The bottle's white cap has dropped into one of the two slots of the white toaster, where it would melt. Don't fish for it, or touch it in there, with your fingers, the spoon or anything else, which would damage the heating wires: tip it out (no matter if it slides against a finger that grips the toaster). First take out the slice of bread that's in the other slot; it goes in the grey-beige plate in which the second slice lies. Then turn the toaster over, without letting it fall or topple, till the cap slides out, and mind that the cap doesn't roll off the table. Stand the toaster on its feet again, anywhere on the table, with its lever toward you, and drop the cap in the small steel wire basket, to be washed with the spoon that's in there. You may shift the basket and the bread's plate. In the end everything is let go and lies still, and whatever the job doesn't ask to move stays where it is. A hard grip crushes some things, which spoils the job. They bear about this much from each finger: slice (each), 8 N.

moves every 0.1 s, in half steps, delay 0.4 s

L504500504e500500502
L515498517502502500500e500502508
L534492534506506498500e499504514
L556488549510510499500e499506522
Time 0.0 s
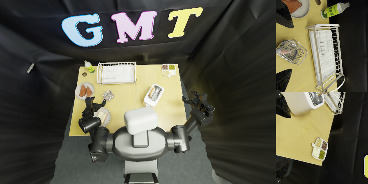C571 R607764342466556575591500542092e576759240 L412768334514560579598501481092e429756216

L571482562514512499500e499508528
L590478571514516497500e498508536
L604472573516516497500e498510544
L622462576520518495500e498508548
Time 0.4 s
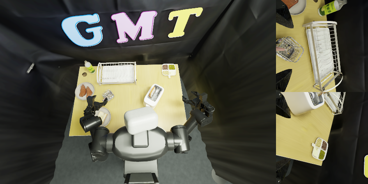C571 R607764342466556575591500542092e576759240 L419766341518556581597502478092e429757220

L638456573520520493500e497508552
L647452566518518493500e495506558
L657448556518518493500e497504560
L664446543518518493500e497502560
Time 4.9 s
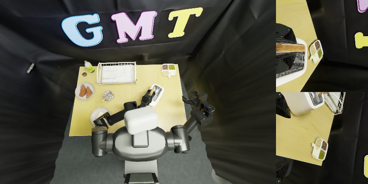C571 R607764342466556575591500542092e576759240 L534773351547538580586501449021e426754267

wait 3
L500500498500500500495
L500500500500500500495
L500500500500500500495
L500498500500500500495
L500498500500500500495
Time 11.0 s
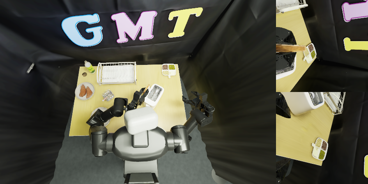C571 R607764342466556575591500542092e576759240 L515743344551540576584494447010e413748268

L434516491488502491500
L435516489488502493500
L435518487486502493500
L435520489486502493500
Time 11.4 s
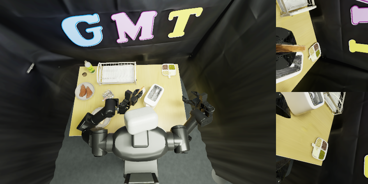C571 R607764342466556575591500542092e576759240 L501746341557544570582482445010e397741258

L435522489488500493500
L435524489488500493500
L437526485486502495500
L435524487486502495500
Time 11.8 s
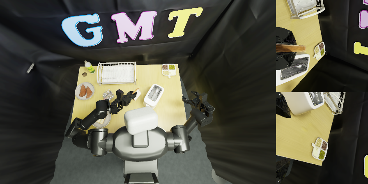C571 R607764342466556575591500542092e576759240 L490749338562546564578472444010e385730247

L435522487488502493500
L435524487488500493500
L435526487486500493500
L437526485486500493500
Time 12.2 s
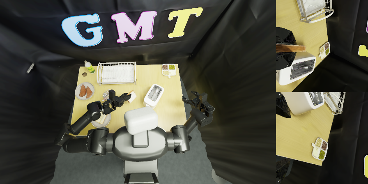C571 R607764342466556575591500542092e576759240 L480753335566548558575464445010e378721238

L437524487488500493500
L439524487488500493500
L437524487488500493500
L439524485488500491500
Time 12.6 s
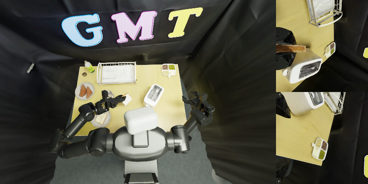C571 R607764342466556575591500542092e576759240 L468758330570549552572455446010e376715229

L439526485488500491500
L439528485488500493500
L441528483488500493500
L443526481488500493500
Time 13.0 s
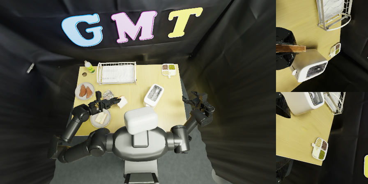C571 R607764342466556575591500542092e576759240 L455763326574549545567446449010e377715222

L443528481488502493500
L443530481488502493500
L443532479488500493500
L445530479488500493500
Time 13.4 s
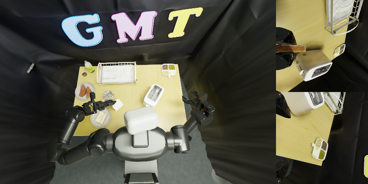C571 R607764342466556575591500542092e576759240 L444768321578549539563439452010e377714220

L445530479488502493500
L445530477488502493500
L447532475486502493500
L447534475486502493500
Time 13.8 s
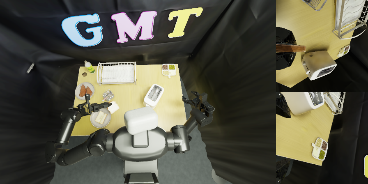C571 R607764342466556575591500542092e576759240 L435773317581547535559432455010e377712220

L447534477488502493500
L449536475488502493500
L451534475488502493500
L449534475488502493500
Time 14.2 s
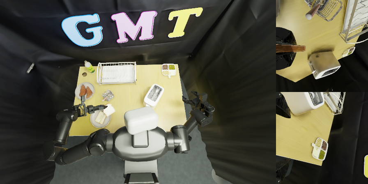C571 R607764342466556575591500542092e576759240 L424778312584546528554426460010e375710223

L451534475490502495500
L457532480490502495500
L469522484492500496500
L473518489494500498500
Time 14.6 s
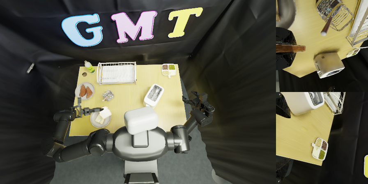C571 R607764342466556575591500542092e576759240 L414785307588543523548420464010e374708227

L477516489
L480514491496500500500
L484512493496500498500
L486508497
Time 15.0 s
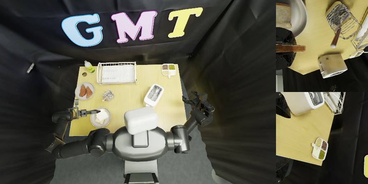C571 R607764342466556575591500542092e576759240 L407789303589541519545417468010e373707232

L490508497498500500500
L492506498
L490506497498500498500
L490506495
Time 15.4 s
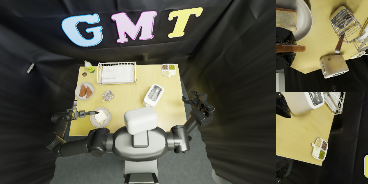C571 R607764342466556575591500542092e576759240 L404792301590541518544415470010e373708234

L492506498498500498500
L496504498
hold
hold
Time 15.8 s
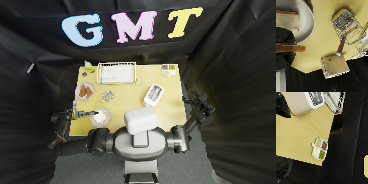C571 R607764342466556575591500542092e576759240 L402792300590540517544415471010e373709235

hold
L504514500
L506524498
L506524498
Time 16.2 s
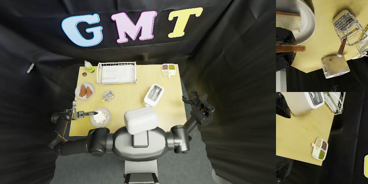C571 R607764342466556575591500542092e576759240 L402793300590540517543414471010e374711236

L504518500
L502514502
L502512502
L500512502
L500512500
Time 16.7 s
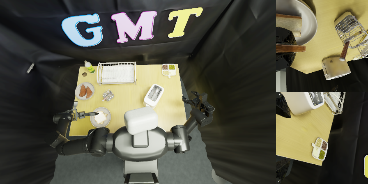C571 R607764342466556575591500542092e576759240 L402798300590540517543414472010e375714236

L500508500
L502506500
L502506502
L500506500
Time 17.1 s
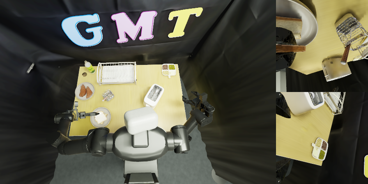C571 R607764342466556575591500542092e576759240 L402800300590540517543414472010e376716237

hold
hold
hold
hold
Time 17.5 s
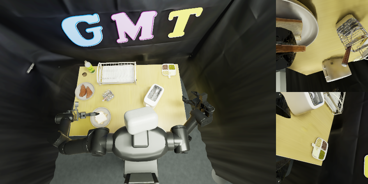C571 R607764342466556575591500542092e576759240 L402801300590540517543414472010e376717237

L500500502500500500520
L500500500500500500520
L500500500500500500515
L500500500500500500506
hold
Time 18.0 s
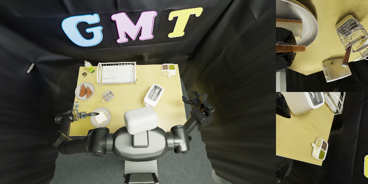C571 R607764342466556575591500542092e576759240 L402801300590540517543414471014e376717237

hold
hold
hold
L489490511
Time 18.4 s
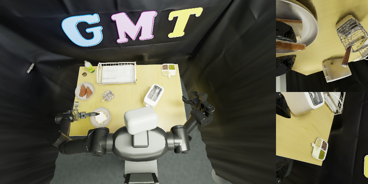C571 R607764342466556575591500542092e576759240 L402801300590540517543414471029e376717237

L479480525
L470476533
L468474534
L479468523500500502510
L487460515500500502510
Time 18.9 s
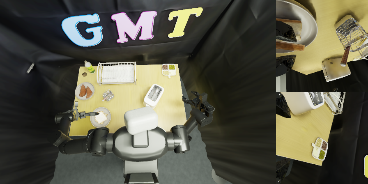C571 R607764342466556575591500542092e576759240 L400798303591539516542414471029e376717240

L511446513506510502519
L531436516512518503515
L551432519516526505519
L563434519518530505513e483444511
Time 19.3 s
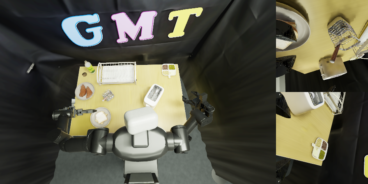C571 R607764342466556575591500542092e576759240 L397791307591539516542414470038e375713242

L571434520520534505518e489452515
L571438516520534505513
L573436520522534503518
L573434524522534505512
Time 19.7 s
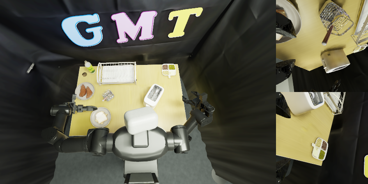C571 R607764342466556575591500542092e576759240 L406779311592540507538419456056e372706243

L575432526522532503517
L577432524522532501513
L561446519518526501513
L547458516514520501508
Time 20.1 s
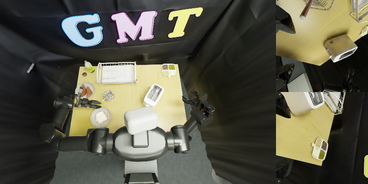C571 R607764342466556575591500542092e576759240 L420767314589544490528428437075e371702247

L524480507506510500505
L510492503e500494506
hold
hold
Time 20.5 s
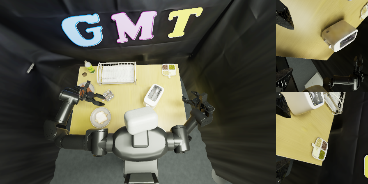C571 R607764342466556575591500542092e576759240 L432756318586547479516436425090e373705251

hold
hold
L502506508502500500500e502504502
L511526523506500498500e509522511
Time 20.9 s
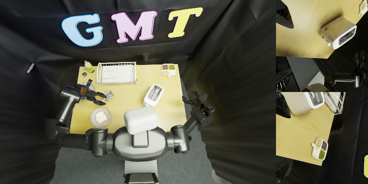C571 R607764342466556575591500542092e576759240 L434755318586546478515437424092e373706253

L528552541512500495500e521548523
L551576557518502493500e534568538
L580592570522506491500e551580555
L614598576524514491500e568582576
L646600574528522495500e587576593
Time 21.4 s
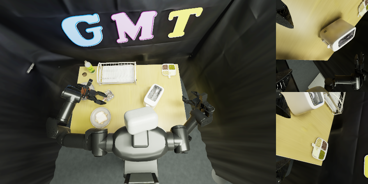C571 R607764342466556575591500542092e576759240 L436760323586547481514441421092e376711256

L675590569532532500500e603560603
L693576558536540504500e616542612
L698560546540544508500e624520611
L691544530542548510500e625500601
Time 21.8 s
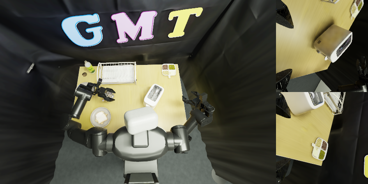C571 R607764342466556575591500542092e576759240 L456780339586548483505458410092e389725269

L671530519541550514500e623484591
L644520511541548516500e612472574
L612512508537542514500e593468557
L576508504527532511500e572472538
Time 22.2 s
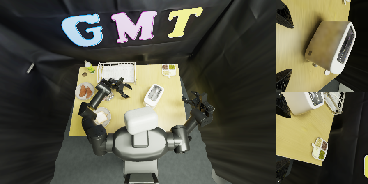C571 R607764342466556575591500542092e576759240 L494794349577558473478485404092e411731289

L542504502516520509500e545482522
L516502501506508504500e518492509
hold
hold
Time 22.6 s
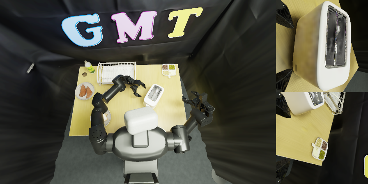C571 R607764342466556575591500542092e576759240 L518797351562572470451506413092e429727301

hold
hold
R490506501498496496500e504498494
R462526506497482488500e513496475
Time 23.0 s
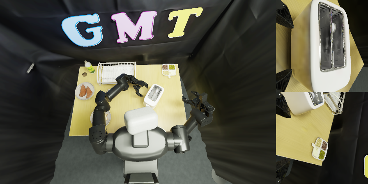C571 R607765342466557575591500542092e577759238 L520797351560574470448507415092e434725303

R419552508495466480500e526490453
R380582498491454480500e533482436
R347604476491448484500e538476426
R328612449490446491500e538470422
R332604425488452499500e536468430
R360582421490462503500e529470445
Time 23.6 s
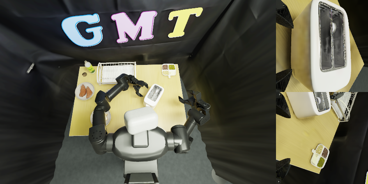C571 R593773344458563566580490560092e580757232 L520797351560574470448507415092e434725303

R409552441494476504500e518480465
R461524472496490502500e507490484
R492508492
hold
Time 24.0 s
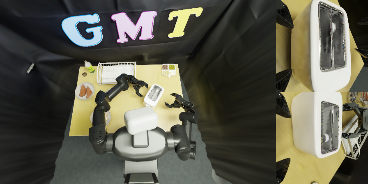C571 R559793332440567545554492584092e587751219 L520797351560574470448507415092e434725303

hold
hold
R498504498500500500490 L502502500
R496506500500500500490 L502504498
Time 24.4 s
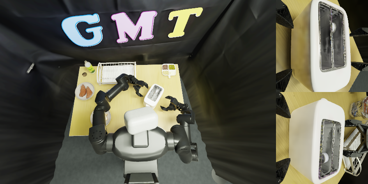C571 R556794330439567543552493585092e588750217 L520797351560574470448507415092e434725303

R496510502500500500473 L504508496
R494512504500500500477 L504512496
R494512506500500500465e510496503 L504516492
R492510506500500502475e512496503 L504518492
R494512502500500500465 L504518492
R494512504500500500475 L504516494
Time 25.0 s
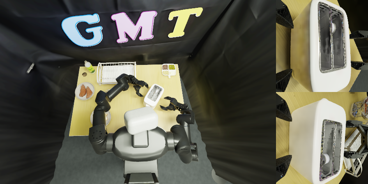C571 R555796330439567543552493585069e589750217 L521798351560574470448507415092e434725303

R494512504500500500468 L506516494
R494512506500500500478 L506516492
R488510507500500500484 L511514489
R481508511500500500494 L515512487
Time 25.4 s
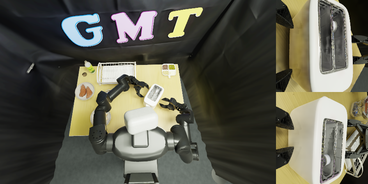C571 R554799331439567543552493585026e589750218 L522801350560574470448507415092e436726303

R479502511e505500510 L519506485
R481496511502500502500e508500508 L521500483500502498500
R484488507504498502500 L521494483500504496500
R482484507506496502500 L527490479498504494500
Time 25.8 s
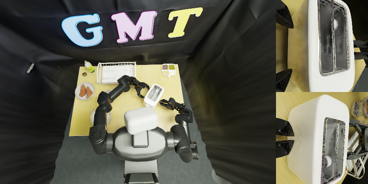C571 R551801332439567542552493585004e589750219 L524803349560574470448507415092e437727303

R478476509506496504500 L531484476498506492500
R474470509506494504500 L538476472499506490500
R474446509506494504500 L536454472497508490500e488486507
R472424509508494504500 L534432472496508492500e479478511
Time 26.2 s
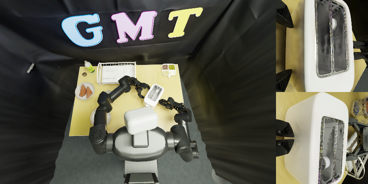C571 R551801333439567542552493585003e590750220 L525803349559575471448507415093e437727302

R469420512512494505500 L531432478500508492500
R471432511510494507500 L533440474501508490500
R474452509508494506500 L534458472498508492500
R474464509508494504500 L535470474498508492500
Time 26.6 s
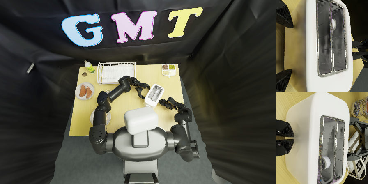C571 R551797332439568542552494585003e591750220 L525798348560575470449507414093e435726303

R474470509508494504500 L533478474496508492500
R472470509508494504500 L533480474496508492500
R472472509508496504500 L533480474496508492500
R474472509508496504500 L533478474499508490500
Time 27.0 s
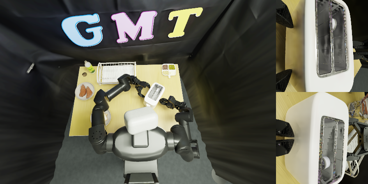C571 R551792332439567542552494585003e591750220 L525794349560575471449508415093e431723304

R474472509508494504500 L536478472499508490500
R474474507508494506500 L534480472498508492500
R474474507508494506500 L534480472496508492500
R474474507506496506500 L534480472496508492500
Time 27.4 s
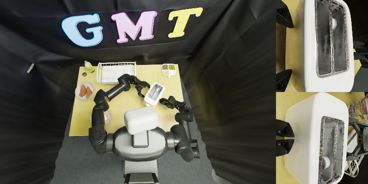C571 R551792332439567542552493585003e591750220 L525794349560575471449508414093e432723304

R474474507506496504500 L534480472496508492500
R474474509508494504500 L534480472498508492500
R472474509508494504500 L533480474498508492500
R474474509508494504500 L533480474498508492500
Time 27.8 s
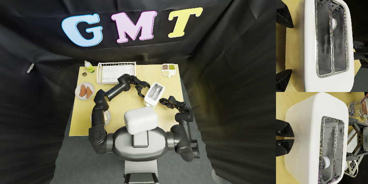C571 R551792332439567542552493585003e591750220 L525793349560575471449507414093e431723304

R474474509508494504500 L533480474498508492500
R472472509510494503500 L531478474501506490500
R469468510514492501500 L529474473505506486500
R461462512522488497500 L524470471513502483500
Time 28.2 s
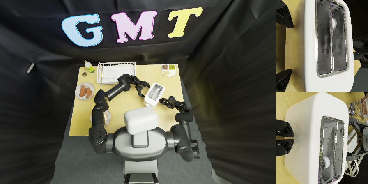C571 R551792332439567542552493585003e591750220 L525793349560575471449507414093e430723304

R457458512528486495500 L520468469519500481500
R453454510532482494500 L514462467523498477500
R451452511535480490500 L514458465525498475500
R447450511537480490500 L512456465527498475500
R447450509538480492500 L514456465529498477500
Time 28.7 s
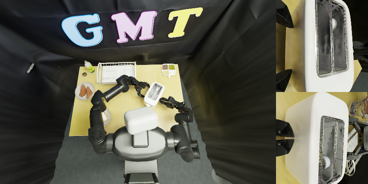C571 R550790334441566547548482586003e592749218 L523791350565574481453519414093e423724300

R448450507538480494500 L514456463529498477500
R448454507536482494500 L516454461529498477500
R448460507536482494500 L518458459529498477500
R448462507538480496500 L518460459529498479500
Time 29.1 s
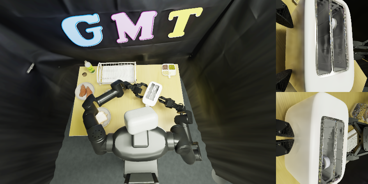C571 R547784338444560557535455582003e593746215 L519786351574567506466546418093e407726291

R448468505538480496500 L518466459529498481500
R448472505536480496500 L520470459529498479500
R446476503536480498500 L520476459529498481500
R446478503538480498500 L520476461531498482500
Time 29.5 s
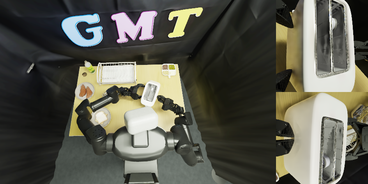C571 R543780341443550565523433571003e595745213 L514782352578556528478567429093e397726282

R446478505538480500500 L522476463531500484500
R444480503536478500500 L520478465531498484500
R444480503536478500500 L520476467533498486500
R444480501536478502500 L520478467533498486500
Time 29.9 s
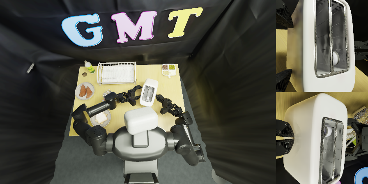C571 R540780343441539571513418556003e597744215 L510781352578543545487582444093e393728275

R444480501538478504500 L520478469533496486500
R442482497536478502500 L517480473531496488500
R450482491522484503500 L527482473516502491500
R452480492520484505500 L529480475516502491500
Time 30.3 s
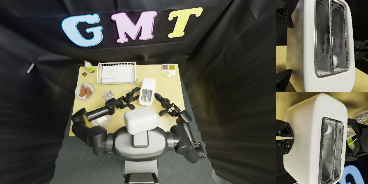C571 R537780346435524572505407536003e598746220 L506781353575526560495594465093e391730269

R448478493526482505500 L525476481524500491500
R450482493522484505500 L525480477522502491500
R452482492520484507500 L525480477520502493500
R452482490522484507500 L525478481520502493500
